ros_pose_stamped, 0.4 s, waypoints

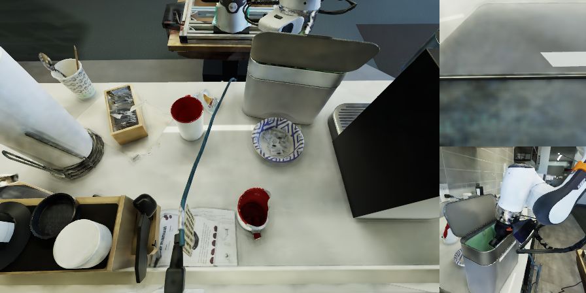R 539 145 90, 24 -3 -97, 14 99 1, 6. Camera 982 5 557, -46 -3 -89, -6 100 0
pose: {position: {x: 0.5390, y: 0.1446, z: 0.0902}, orientation: {x: 0.072, y: 0.990, z: -0.005, w: 0.123}}
gripper: {position: 0.0063}

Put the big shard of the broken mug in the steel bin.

pose: {position: {x: 0.5451, y: 0.1421, z: 0.0870}, orientation: {x: 0.073, y: 0.989, z: -0.008, w: 0.125}}
gripper: {position: 0.0000}
